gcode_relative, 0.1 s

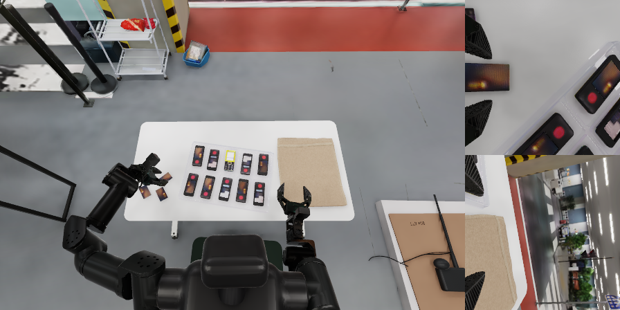R 436 -279 140, 99 -10 -12, -11 -99 -12, 95. L 479 391 37, 28 -32 -90, -74 -67 1, 57. Camera 66 -10 1243, 42 3 -91, 3 -100 -2

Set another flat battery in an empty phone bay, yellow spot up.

T2 G91 G1 X0.7 Y1.1 Z-4.6 A0.0 B0.0 C0.0 S57.6
